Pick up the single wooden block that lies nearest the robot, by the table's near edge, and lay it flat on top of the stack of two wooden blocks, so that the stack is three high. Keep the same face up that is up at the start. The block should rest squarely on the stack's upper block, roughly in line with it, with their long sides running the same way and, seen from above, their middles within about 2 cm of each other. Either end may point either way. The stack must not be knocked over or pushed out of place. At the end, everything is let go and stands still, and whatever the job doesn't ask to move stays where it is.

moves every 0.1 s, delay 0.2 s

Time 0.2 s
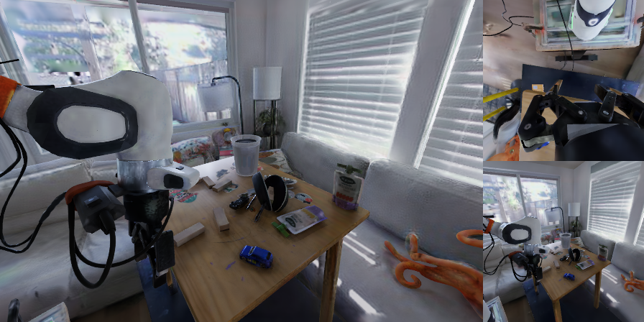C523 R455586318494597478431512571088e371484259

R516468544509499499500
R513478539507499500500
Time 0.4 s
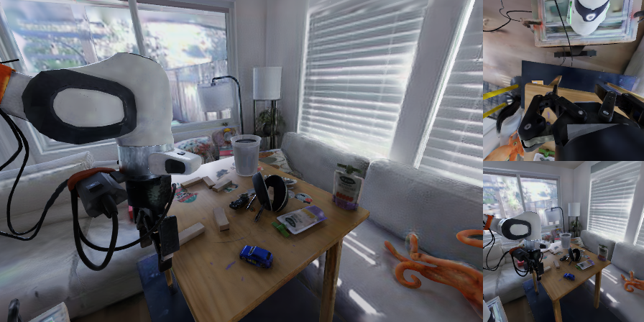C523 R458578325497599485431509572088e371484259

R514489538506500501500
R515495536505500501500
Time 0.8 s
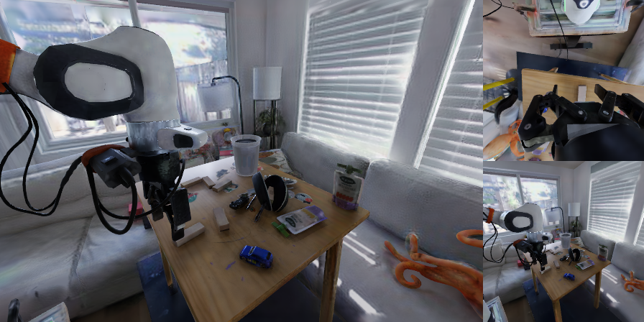C523 R462574334498600491430505572088e376482261

R510499526503501500500
R507497520
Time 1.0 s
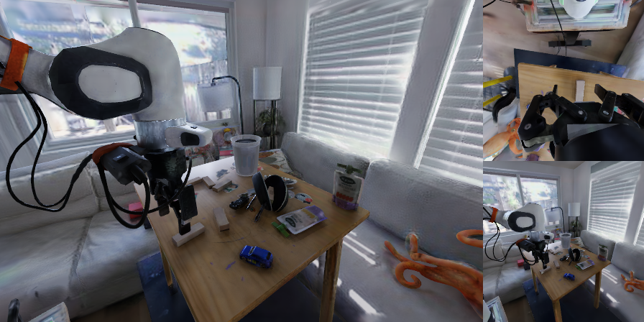C523 R463575337499600492430504571088e378481263

R505499517503501500500
R505500516504501499500
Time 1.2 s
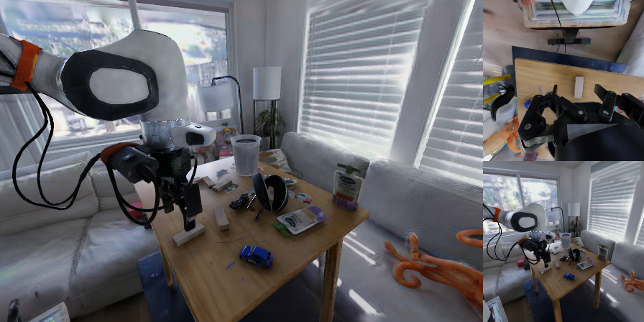C523 R465575339499600493430504571088e379480264

R504501515505501499500
R503502514505501499500
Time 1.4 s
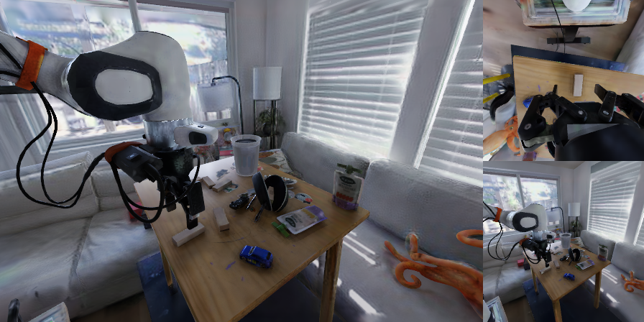C523 R466575341499600495430503571088e380480265

R503504513505501499500
R501504511504501500500
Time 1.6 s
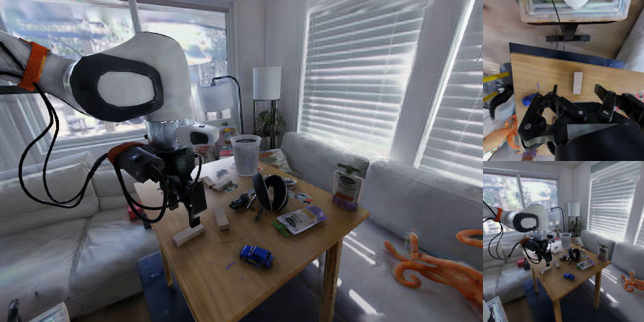C523 R467576343500600497430502572088e381479265

R500504508503501500500
R499502506
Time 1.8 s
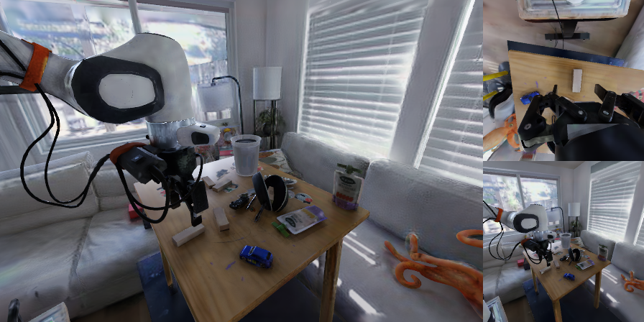C523 R467576343501600498430502572088e381479266

R499501505
R498500505
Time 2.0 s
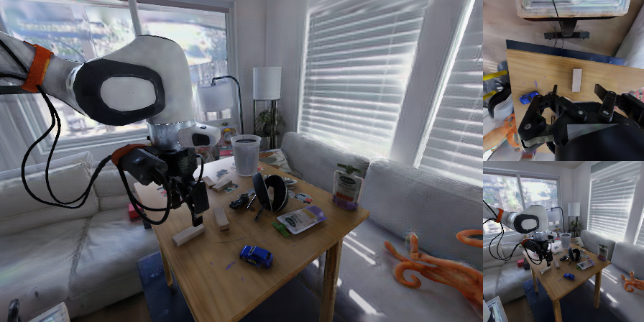C523 R467577344501600498430502572088e381479266

R498500505
R498500504
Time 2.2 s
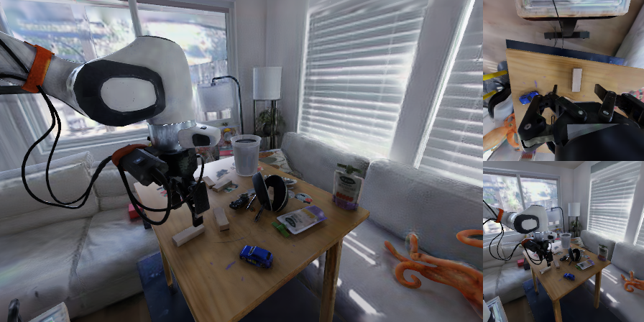C523 R467577344501600499430501572088e381479266

R499500502
hold
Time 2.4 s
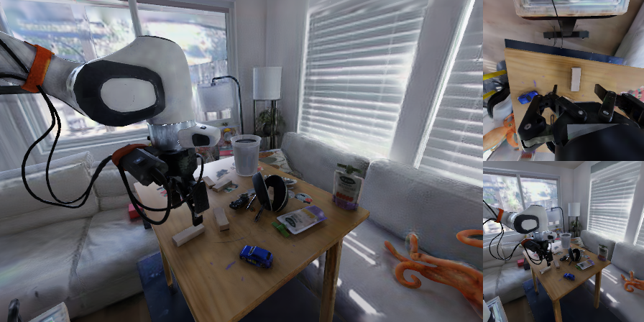C523 R467577345500600499430501572088e381479266

hold
hold
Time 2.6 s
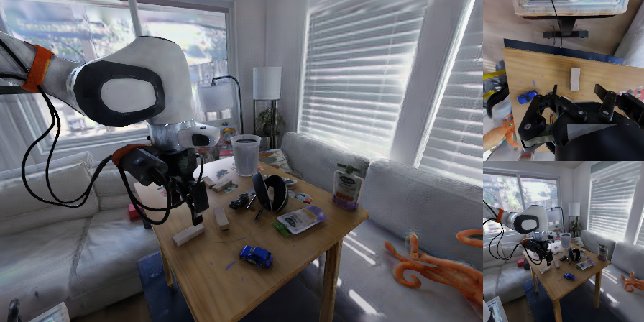C523 R467577345500600500431500572088e381479266

hold
hold
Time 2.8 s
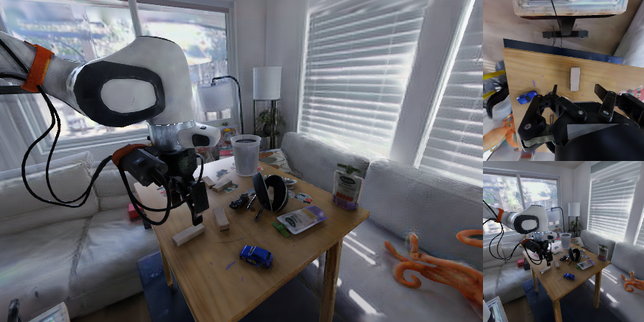C523 R467577345500600500431500572088e381479266

R498510502
R497518503
R496523504
R497524504500501501500
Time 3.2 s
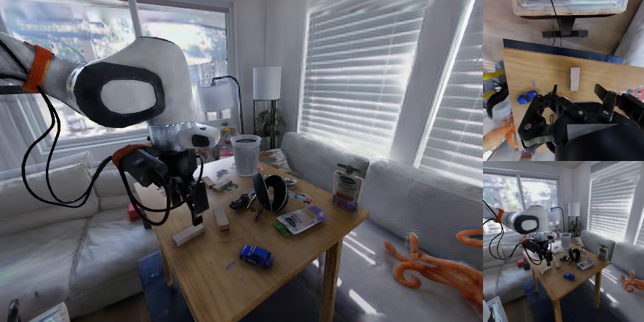C523 R466578345500600500431500572088e382479266

R498516503
R500513502
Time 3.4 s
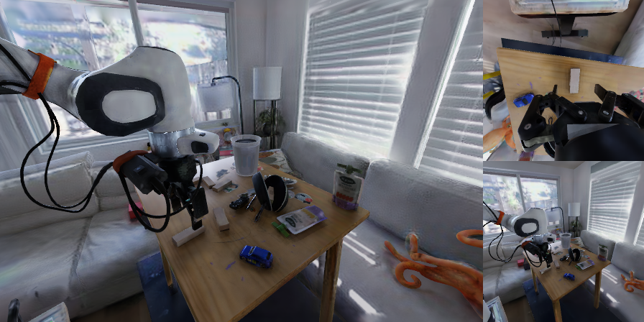C523 R466583346500600501431500573088e383479267

R501511502
R501511501
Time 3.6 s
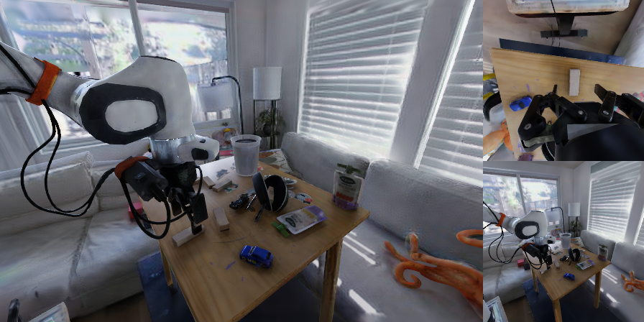C523 R465584346500600501432499573088e383478267

R500511501
R500511500
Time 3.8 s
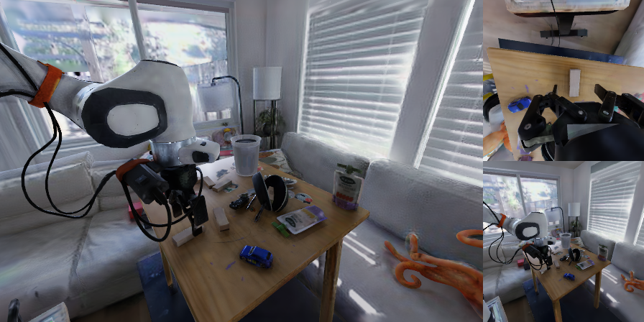C523 R466585346500600501432499573088e384478268

R500508500
R500507500
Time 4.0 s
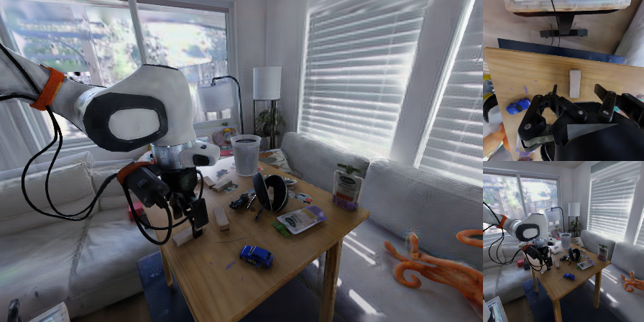C523 R465587346500600501432499573088e384478268

R501506501
R501505501499500500460
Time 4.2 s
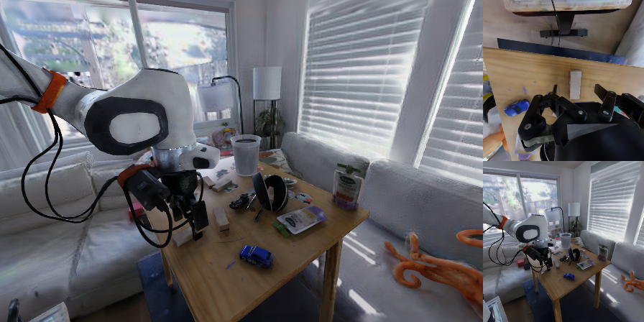C523 R465588346500600501432499573088e385478268

R501503501499500500460
R501502501499500500460
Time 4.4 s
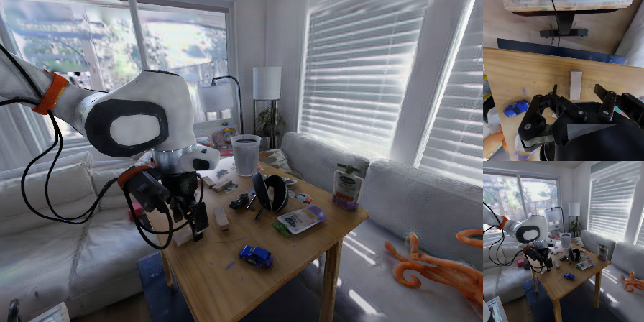C523 R465589346500600501432499573085e385478269

R501501501499500499460
R501501501499499499460
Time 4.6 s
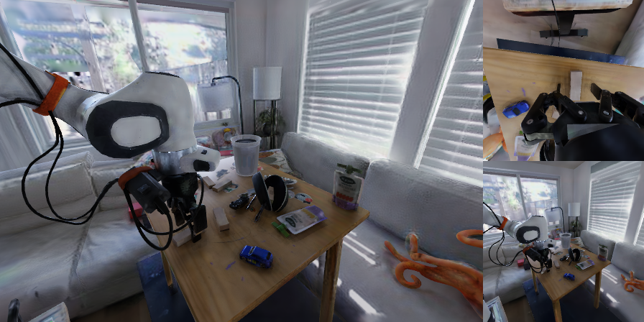C523 R465589346499600501432499573064e385478269

R501501500499499499460
R500501500499499500460
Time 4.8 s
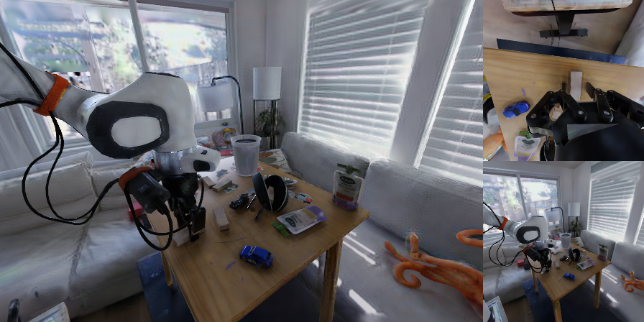C523 R465589346500600501432499573043e385478269

R501500499499499500467
R501500499499500500475
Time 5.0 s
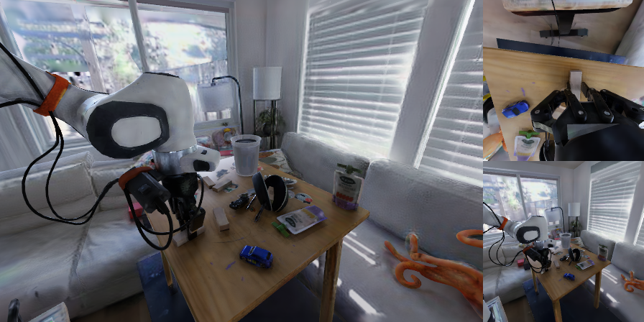C523 R465589347500600500432499573025e385478269

R501500499499500500475
R501500499499500500475
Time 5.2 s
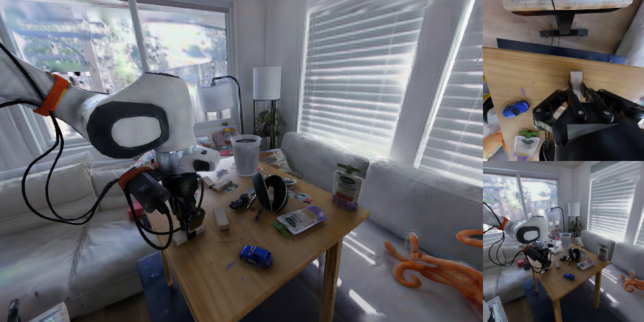C523 R465589347500600500432499573025e385478269

hold
R502500498
R502500498
R502500498
R502500498
R501500498
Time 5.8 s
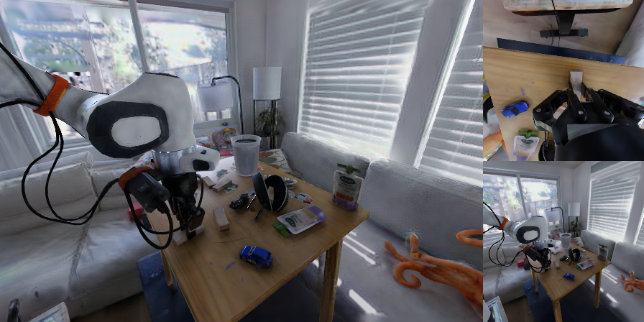C523 R466589347500600500432500573025e385478269

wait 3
R500488499
R500476499
R501469500500491500490
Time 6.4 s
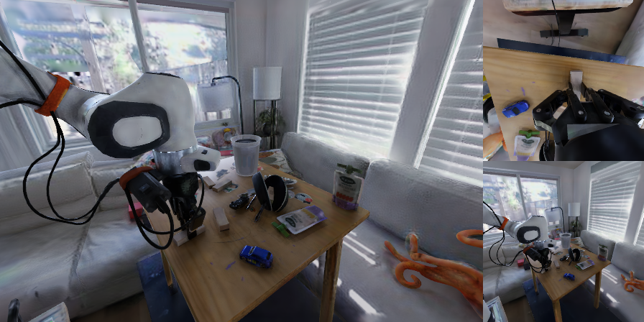C523 R466589346500600500432500573025e385478270

R502466502501483499490
R505468504502475499490
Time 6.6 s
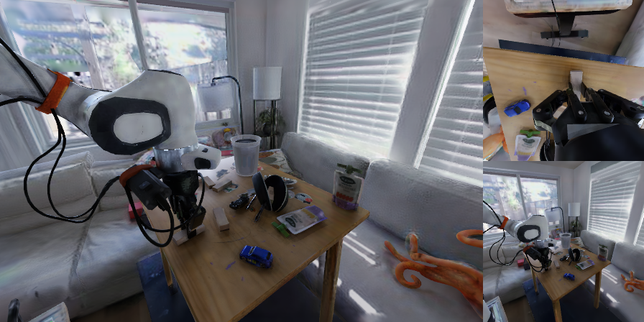C523 R466586346499600499431500573025e385478269

R506471506502471500490
R510475508502470500490
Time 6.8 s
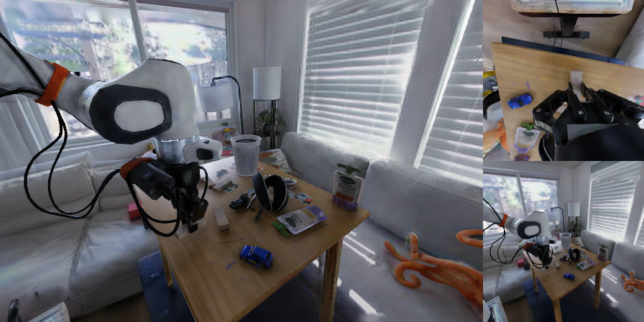C523 R468581347500600498422501563025e385478269

R513479510502469501490
R516483512502469501490
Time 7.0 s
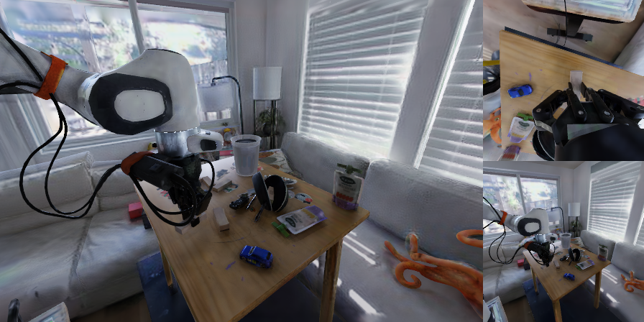C523 R469578347501600499414502552025e386478268

R518487514501468502490
R519491515501468502490
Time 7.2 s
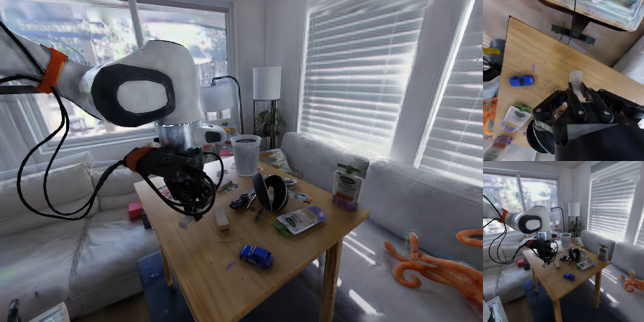C523 R472576348501600499408501539025e387478269

R520493516501468502490
R521496516501469501490
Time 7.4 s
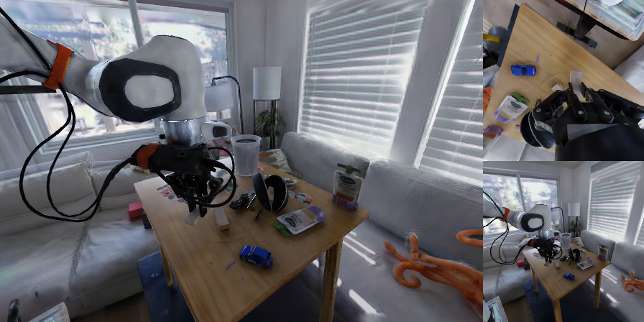C523 R475575350501600499403501525025e390477270

R520497515501471501490
R515497513501477501490
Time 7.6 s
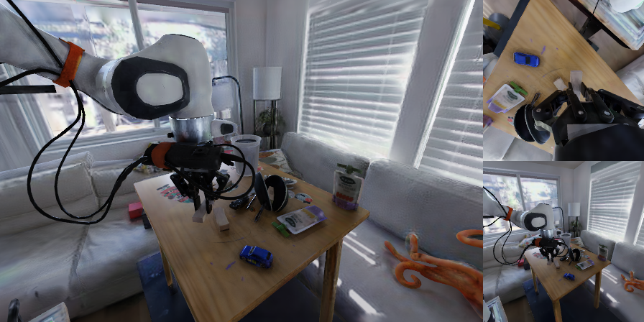C523 R477575351500600499401501515025e392477272

R512498512501479501490
R510499510501481500490
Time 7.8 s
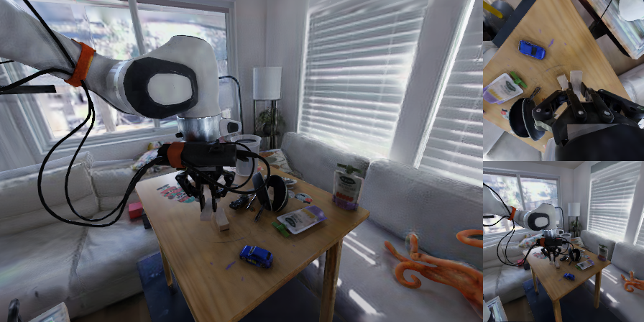C523 R480576352500600499400500503025e395476274

R509499510502483500490
R509499509502484500490
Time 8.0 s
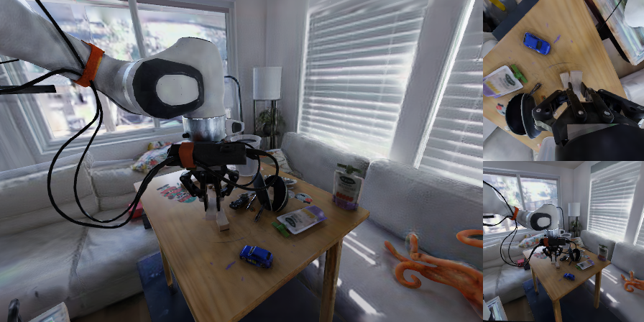C523 R481576353500600498400500495025e397476275

R508498509502487500490
R507500509503482500490
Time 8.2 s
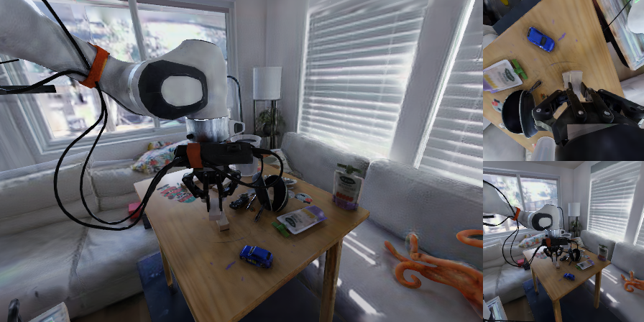C523 R482577354499600498401499487025e398476277

R506501508503478500490
R504501508503480499490
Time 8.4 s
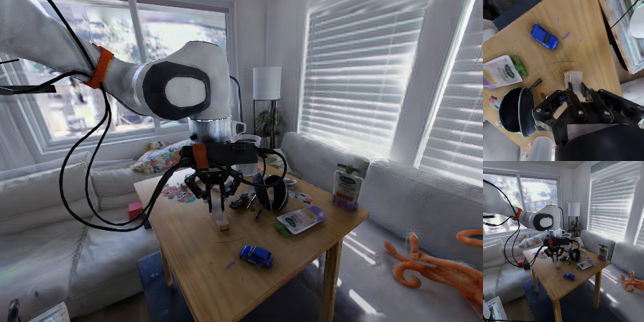C523 R483578354499600497402499482025e399476277

R503499508503486499490
R503497508503492499490
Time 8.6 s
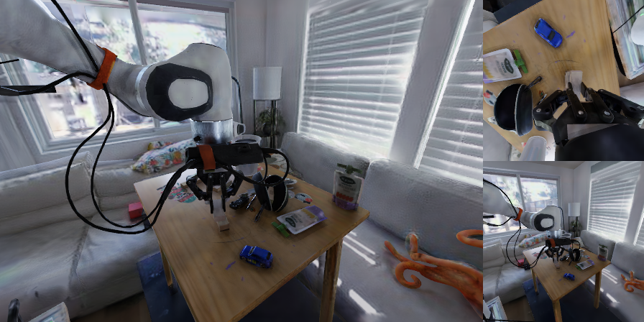C523 R483579354499600497404498472025e400476278

R502495507504494499490
R503495507504496499490
